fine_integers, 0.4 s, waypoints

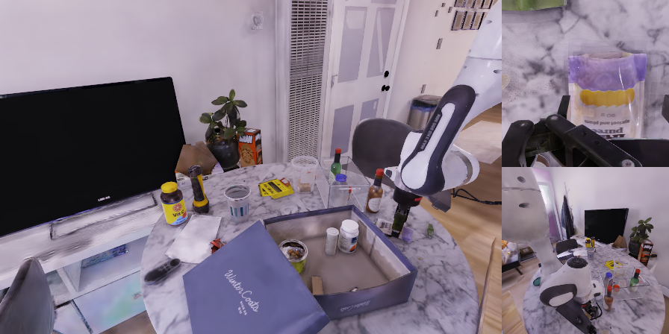R 372 -184 25, 1 1 -100, -14 99 1, 88. Camera 249 586 600, 65 -61 -45, -70 -71 -5
37199,-18391,2487,-2131,31249,102,8760

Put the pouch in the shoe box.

37387,-18872,1412,-2162,31330,29,8756
